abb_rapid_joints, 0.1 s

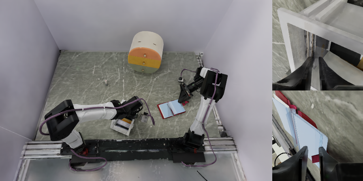R joints -18 137 94 -86 -39 -50, 291 -312 21, -25 76 -61, 18 -58 -80, 19. L joints -62 90 51 -23 -15 54, 221 35 67, 44 -29 -85, -80 29 -52, 8. Camera -175 35 938, 51 -5 -86, -3 -100 4
T_ROB_R: MoveAbsJ [-18.4,136.8,93.9,-85.6,-39.4,-49.9], vmax, fine, tool0;
T_ROB_R: g_MoveTo 18.6;
T_ROB_L: MoveAbsJ [-62.4,90.2,51.5,-22.7,-15.0,53.9], vmax, fine, tool0;
T_ROB_L: g_MoveTo 8.5;

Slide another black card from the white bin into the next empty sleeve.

T_ROB_R: g_MoveTo 19.5;
T_ROB_L: MoveAbsJ [-62.4,89.4,51.4,-23.9,-14.8,53.8], vmax, fine, tool0;
T_ROB_L: g_MoveTo 8.3;
